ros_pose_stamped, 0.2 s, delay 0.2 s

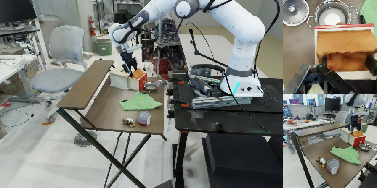R 605 -150 103, -44 16 -89, 33 94 0, 71. Camera 382 1009 675, 13 -84 -53, -99 -15 0
pose: {position: {x: 0.6050, y: -0.1505, z: 0.1030}, orientation: {x: -0.161, y: -0.958, z: -0.042, w: 0.235}}
gripper: {position: 0.0712}

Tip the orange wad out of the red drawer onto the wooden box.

pose: {position: {x: 0.5813, y: -0.1408, z: 0.1164}, orientation: {x: -0.166, y: -0.984, z: -0.012, w: 0.067}}
gripper: {position: 0.0713}
